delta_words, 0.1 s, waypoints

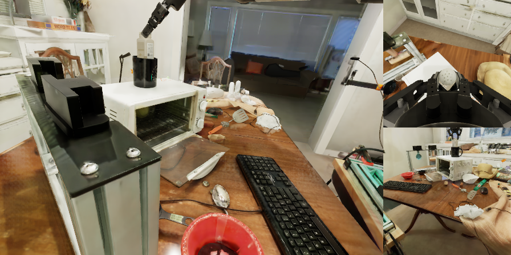R -142 1 666, -58 81 -10, -15 1 99, 37. Camera 378, 5 44 90, 99 -11 0

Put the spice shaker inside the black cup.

R down 15 tipaway 0 close 37
